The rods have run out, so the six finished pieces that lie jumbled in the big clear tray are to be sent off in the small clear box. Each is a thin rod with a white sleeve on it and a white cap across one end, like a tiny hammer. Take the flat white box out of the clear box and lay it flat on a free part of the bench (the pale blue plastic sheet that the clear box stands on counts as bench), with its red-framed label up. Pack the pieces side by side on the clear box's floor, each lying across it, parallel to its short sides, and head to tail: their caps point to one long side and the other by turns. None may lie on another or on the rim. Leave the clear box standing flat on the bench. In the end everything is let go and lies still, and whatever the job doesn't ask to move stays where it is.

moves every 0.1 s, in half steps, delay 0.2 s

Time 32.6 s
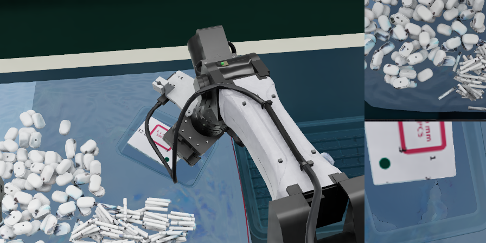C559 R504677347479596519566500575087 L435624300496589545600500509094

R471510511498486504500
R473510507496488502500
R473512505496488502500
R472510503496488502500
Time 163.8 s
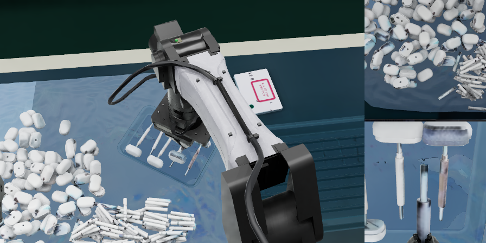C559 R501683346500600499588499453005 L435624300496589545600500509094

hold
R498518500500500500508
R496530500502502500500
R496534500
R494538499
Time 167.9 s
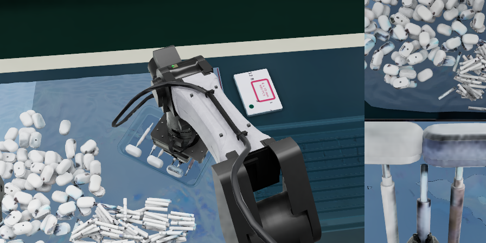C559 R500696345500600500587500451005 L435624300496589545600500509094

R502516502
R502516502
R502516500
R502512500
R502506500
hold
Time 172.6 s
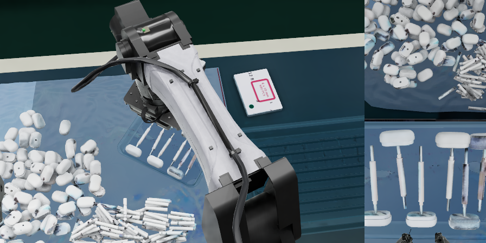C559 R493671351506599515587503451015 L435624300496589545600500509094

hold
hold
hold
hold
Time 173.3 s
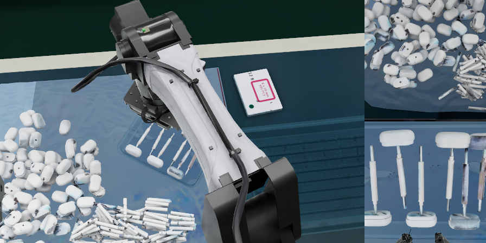C559 R493671351506599515587503451015 L435624300496589545600500509094

done
